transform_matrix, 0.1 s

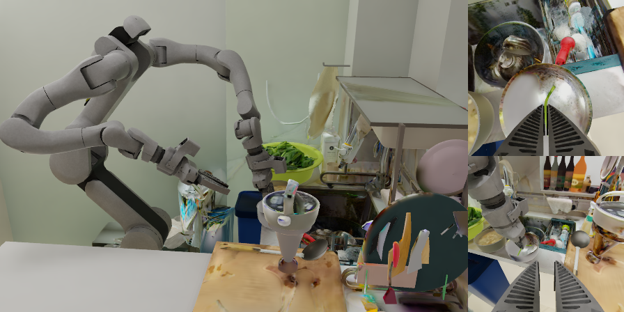R 357 -205 210, 82 22 -53, 26 -97 0, 29. L 526 -45 59, 30 1 -95, -21 -97 -8, 5. Camera 519 -1485 796, -10 93 -34, 99 10 0
right matrix: 0.512 0.262 0.818 0.357 0.141 -0.965 0.221 -0.205 0.848 0.003 -0.531 0.210; gripper: 0.029
left matrix: 0.928 -0.213 0.305 0.526 -0.226 -0.974 0.007 -0.045 0.295 -0.075 -0.952 0.059; gripper: 0.005

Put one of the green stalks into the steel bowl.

right matrix: 0.512 0.262 0.818 0.357 0.141 -0.965 0.221 -0.205 0.847 0.002 -0.531 0.210; gripper: 0.030
left matrix: 0.923 -0.212 0.321 0.534 -0.224 -0.975 0.001 -0.051 0.313 -0.072 -0.947 0.058; gripper: 0.002
